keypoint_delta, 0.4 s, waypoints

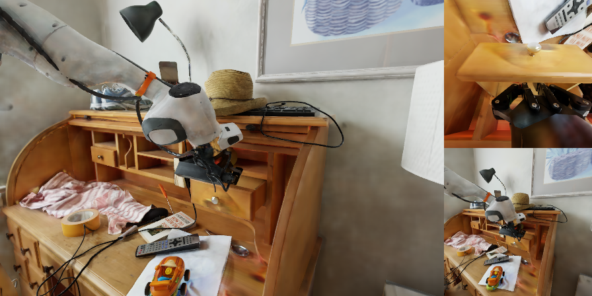R 22 251 650, 30 83 48, -85 0 53, 24. Camera 454, 0 20 98, 100 0 0

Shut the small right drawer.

R463441445496499504504500499
